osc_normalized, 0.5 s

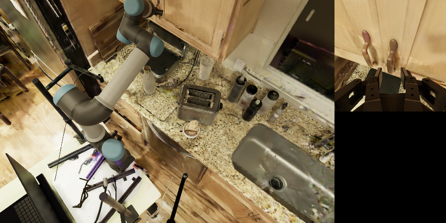R 611 206 624, 70 27 -66, 36 -93 0, 34. Camera -110 -497 1435, 35 30 -89, 65 -76 0

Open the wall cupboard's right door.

[0.023, 0.010, -0.024, 0.000, 0.000, 0.000, 0.21]
